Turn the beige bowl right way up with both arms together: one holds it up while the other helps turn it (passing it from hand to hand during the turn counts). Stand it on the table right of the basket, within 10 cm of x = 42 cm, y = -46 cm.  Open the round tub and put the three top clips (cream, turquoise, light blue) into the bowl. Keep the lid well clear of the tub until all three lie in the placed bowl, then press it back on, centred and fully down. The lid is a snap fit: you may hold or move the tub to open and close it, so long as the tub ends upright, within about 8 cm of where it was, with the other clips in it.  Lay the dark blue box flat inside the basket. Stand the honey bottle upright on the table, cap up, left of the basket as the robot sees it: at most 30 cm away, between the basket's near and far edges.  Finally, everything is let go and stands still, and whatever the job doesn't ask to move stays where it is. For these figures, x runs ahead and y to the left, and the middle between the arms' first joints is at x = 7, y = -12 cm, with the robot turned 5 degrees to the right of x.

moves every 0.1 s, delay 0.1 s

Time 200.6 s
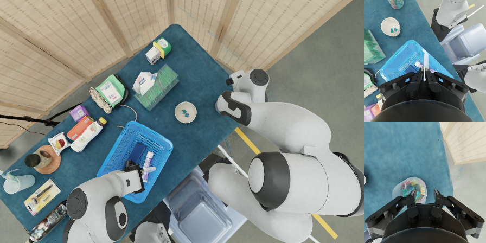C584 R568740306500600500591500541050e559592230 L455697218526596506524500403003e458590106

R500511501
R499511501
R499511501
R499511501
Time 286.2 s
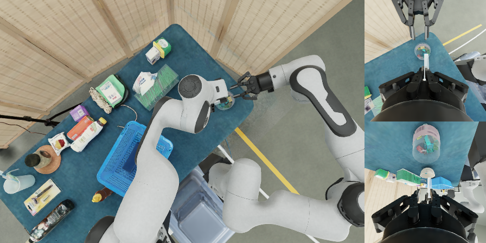C584 R557704306415548480524501403031e628640205 L534704297534594508522501402003e467615185

R502504498499500497500 L532497517
R502503497500499497500 L530497515
R502503497 L521497512
R501502497 L512498510
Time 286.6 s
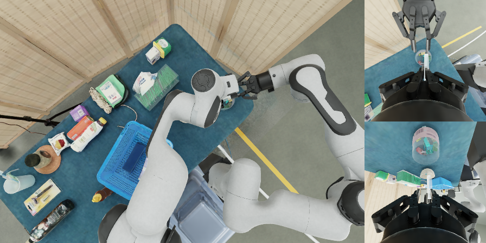C584 R558705306415549479523499403031e628639205 L544704301534594508522500402003e472622189

R500502498 L505499508
R499501498 L501498506
R499500499 L500498505
R498500499 L502497504
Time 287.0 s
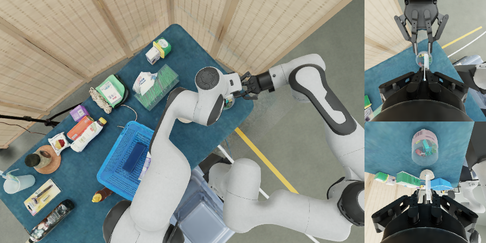C584 R558706306416550479524499403031e627638206 L545704302533594508523500403003e473624191

R498500499 L503498503
L503500501
hold
hold
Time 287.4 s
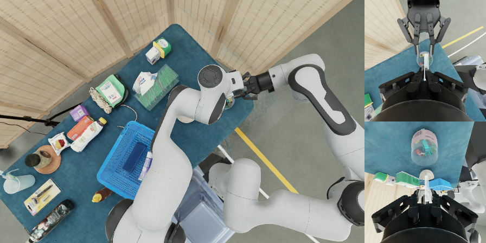C584 R558706306417551478524498403031e627638206 L546703303532594508524500403003e474625191

hold
hold
hold
hold
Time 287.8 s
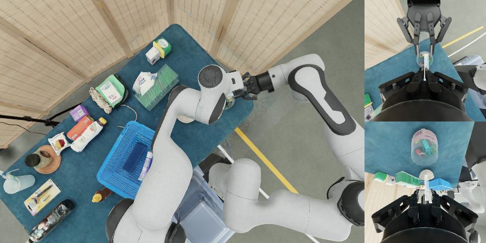C584 R558706306417551478525499403031e627638206 L546704303532594508524500403003e474626191

hold
R500499501501501501469
R500499501500501501469
R500499501500501501469
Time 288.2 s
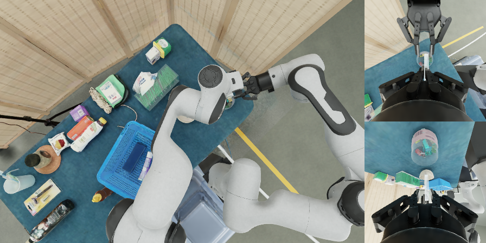C584 R558706306417551478525499403024e627638206 L546704303532594508524500403003e474626191

R500499501500501501484
hold
hold
hold
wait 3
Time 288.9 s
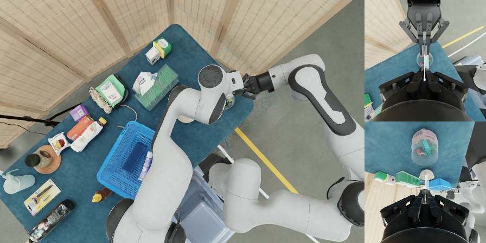C584 R558706306416550478525499403003e627639205 L546703303532594508524500403003e474626191

hold
hold
hold
hold
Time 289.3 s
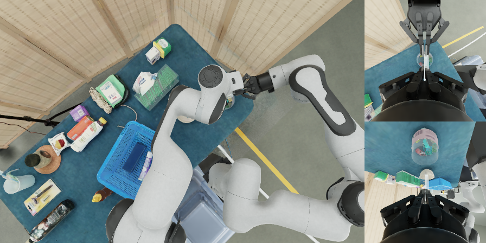C584 R558706306416550479524500403003e628639205 L546703303532594508524500403003e474625191

hold
L499500499500500499532
L499500499500500499532
L500500499500500499532
L500500499500500499519
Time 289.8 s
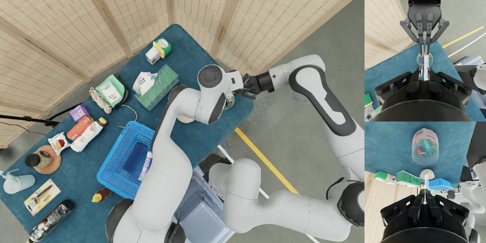C584 R558706306416550479524500403003e628639205 L546703303532594508524500403028e474625191

L502501498500500499507
L502501498
L502501499
hold
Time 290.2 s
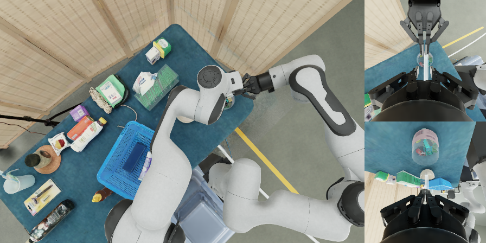C584 R558706306416550479524500403003e628639205 L546703303532594508524500403035e474625191

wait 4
L498491499
L495482498
L492475497
L491472495
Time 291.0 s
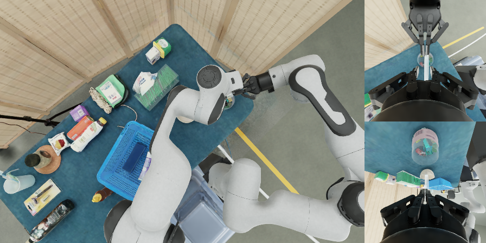C584 R558706306416550479524500403003e628639205 L545700304533594510524502403035e473624190

R501502500505498502497 L493480494
R503504500510496504497 L496490493
R506508501520492509497 L499498494
R508511502529489514497 L501503494497501500500
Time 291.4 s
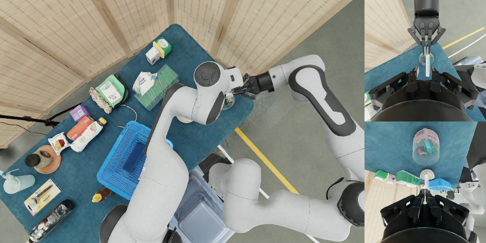C584 R558706306416550479527506404003e629642204 L543694303532594511525502403035e472621189

R510514503535488519497 L501504494497501499500
R511516504538487522497 L501502495
R512517506540486524497 L504508498498501500530
R512516507540485525497 L507513501499501500530
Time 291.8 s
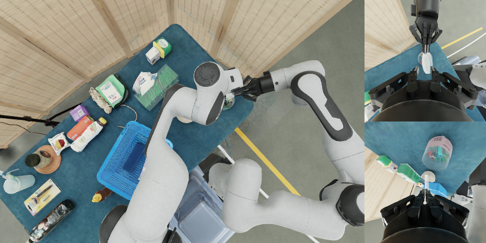C584 R561710306412544484536544418003e631652201 L543695302533594508524500403036e472621189

R512515506540484525497e507559502 L511519503499500501529
R513516506540484524497e504549509 L515525506500500501516
R514517506541484522497 L517528508
R514517506540484521497 L519528511
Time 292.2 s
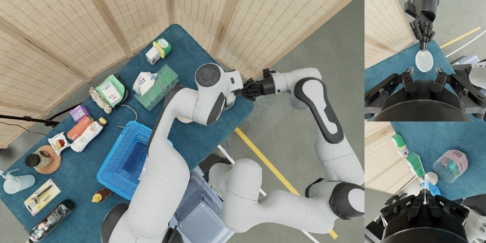C584 R564714307406529485533580449003e633668200 L545701300533594505523498403065e473623190

R513516507539484521497e499532524 L520526514
R512518507538484520497e497528529 L520525516503499502500
R510518506531487517497 L519525517503498502500
R509513506525489515497 L518526518503498503500
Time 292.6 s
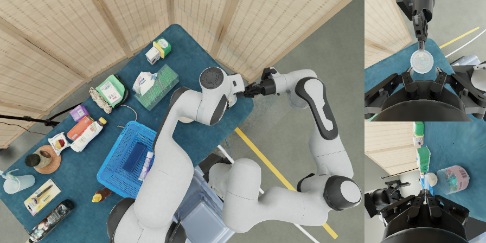C584 R567719307404520480523597488003e633676204 L550708300533594504522496402065e475628192

R508513505516493511497e498499524 L517527519503498504500
R508516504509496507497e499490522 L517527519503497504500
R508520502505498505497 L516525519504497504500
R508520500502498503497 L514524518504497505500
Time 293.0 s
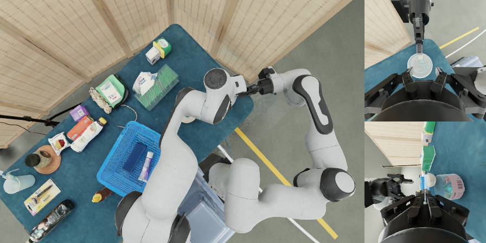C584 R567725308404516477516599501003e632679209 L554715301534594503522495402065e478633195

R509512500502499502497e500476517 L510517518504498505500
R509505501e501475515 L506510517504498505500
R510500501 L503505515504498505500
R510499502 L500503513504497505500
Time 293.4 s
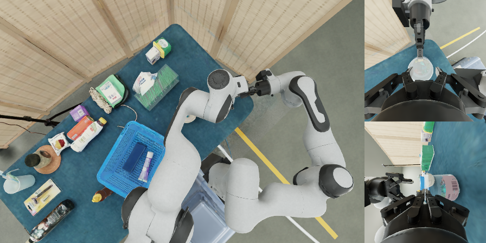C584 R567728308404513477513599502003e632679210 L557718302534594503522496402065e480638196

R510498502 L499503511504497505500
R509498502 L499503510503498505500
R509499501 L501502509503498504500
R507500500 L503501508502499502500
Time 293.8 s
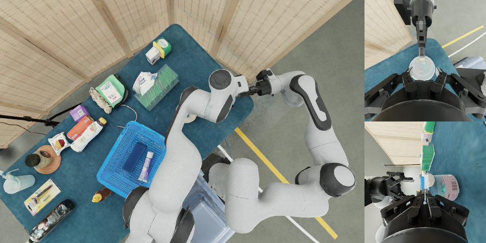C584 R568728309403513477513599503003e632676212 L556719304531595506523498403065e481639196

R505499500 L502500506
R503499499 L500499503
L498499502
L497499500
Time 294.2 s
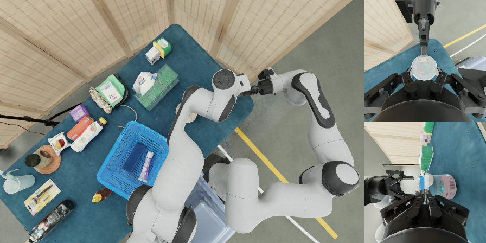C584 R570728309404516477515599504003e633673213 L557719306530595507524500403065e482641196

R498500498 L498499499
R498500499 L499499498
R498499499 L499499498
R498498500 L499499498
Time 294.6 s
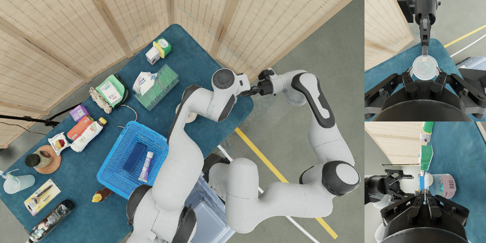C584 R570728308404515476515599503003e633672213 L557719306530595507524500403065e482642197

R498498500 L499499498
R498498500 L499499498
R498499501 L499499498
R499499501 L499499498
R499499501 L499499498
L500499498
L500499498
L500499498
R501498501 L500499498
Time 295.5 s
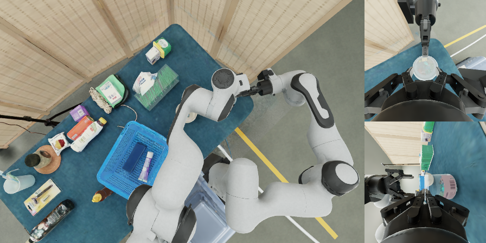C584 R569728308404514476514599503003e632673213 L557719306530595507524500403065e482641197

R502499500 L500499498
R502499500
hold
hold
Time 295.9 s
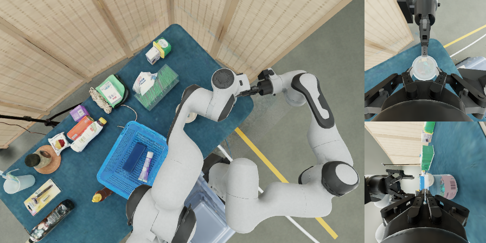C584 R569728309404514477513599504003e633673213 L557719305530595507524499403065e482641197

hold
hold
hold
hold
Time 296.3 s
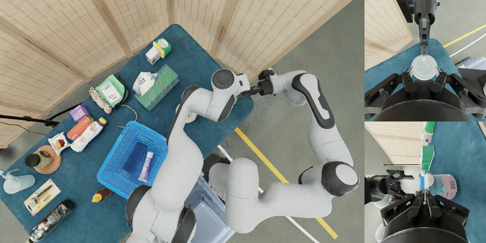C584 R570728309404514477513599504003e633673213 L557719305530595507524499403065e482641196

R499505500 L502506502501500500460
R500509501499499499497 L504511502501500500460
R500512502e498488515 L506516503501500500460
R501515502e497484519 L509520505501500500460
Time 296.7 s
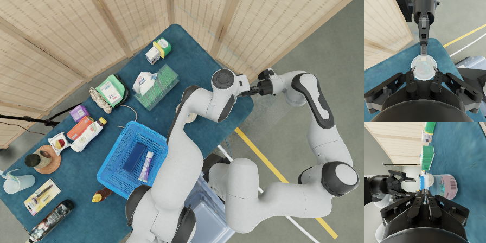C584 R569728308404513477513599504003e632674213 L556720305529595506524499403040e482641196

R502516502 L511522508502500500467
R503514503 L512523510502500499477
R505509503e497476519 L512517511503500499492
R506505503e498476516 L511511512503500499500
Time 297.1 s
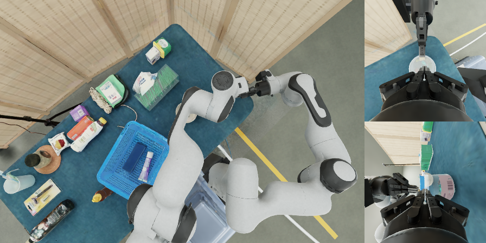C584 R568731308404511476511599502003e632674215 L557726303529596504524497403001e482643197

R506504503501499497497 L510506512504500499500
R507504502501499496497 L509503511504500500500
R507504502501499496497 L508502511503500500499
R507503501501499496497 L508503510503500500499
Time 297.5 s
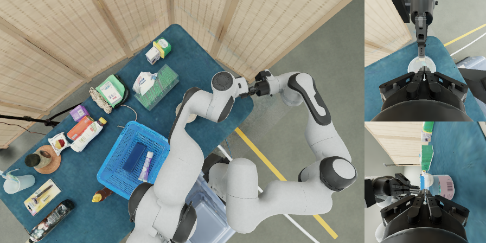C584 R568732309403511476510599502003e632673217 L558726304530595505523498403001e483645197

R507502501500499496497 L507503510
R506500500500500496497 L504501509
R504500500 L501497508
R502500499 L499495507
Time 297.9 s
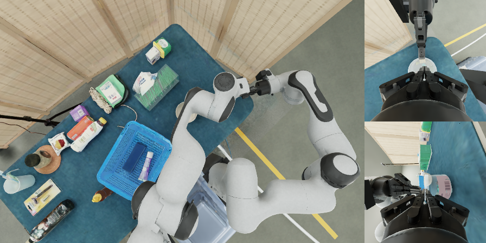C584 R569732309404514475514599502003e632669219 L560729305530595506523499403001e484648198

L498494504
R497501499 L498496501
R496501500 L499499498
R496500500 L499501497
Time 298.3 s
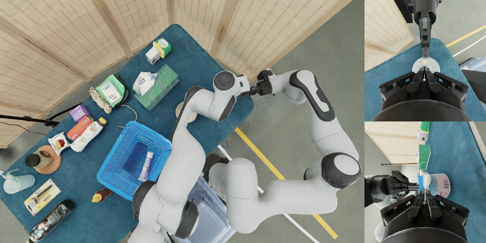C584 R570732309404515475515599502003e632667219 L560727307530595508524500403001e485649198

R497499501 L499501496
R497498501 L499501497
R499498501 L499501497
L499501497
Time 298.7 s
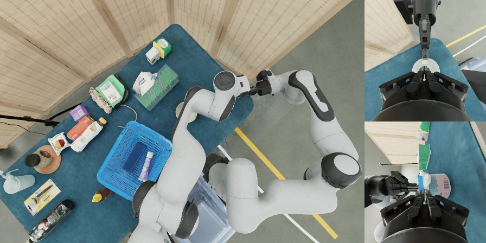C584 R570733309404515475515599502003e632667219 L560727307530595508523501403001e485649198

L499501497
L499500497
L499500498
L499499498
L499498499
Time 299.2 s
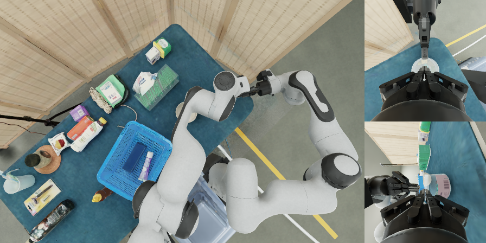C584 R570733309404515476514599502003e632668219 L560728307530595507523500403001e485649198

L499498499
L499498499
L499498499
R500501499500499499514 L499498499
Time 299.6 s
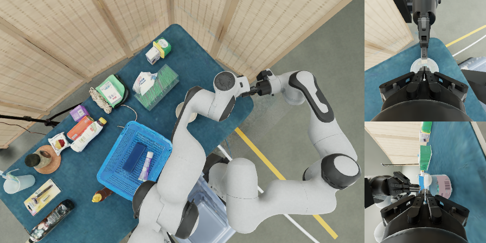C584 R570732309404514476513599503003e632668218 L560728306530595507524500403001e485649198

R500501499499499499508
R500501499499499499508
hold
hold
